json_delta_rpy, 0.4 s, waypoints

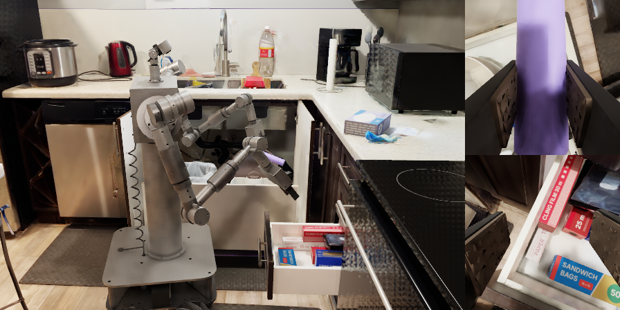R 487 -222 658, 62 5 -78, 22 -97 11, 59. L 458 258 666, 22 -14 -97, -47 -88 2, 27. Camera 25 -1707 1390, 14 93 -34, 99 -14 0

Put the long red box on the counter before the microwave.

{"right": {"position": {"x": 11.7, "y": -9.4, "z": -50.7}, "rotation": {"roll": 7.6, "pitch": -6.2, "yaw": -19.6}, "grip": 0.73}, "left": {"position": {"x": -6.1, "y": 106.0, "z": -36.3}, "rotation": {"roll": -1.0, "pitch": 5.4, "yaw": 23.2}, "grip": 0.21}}
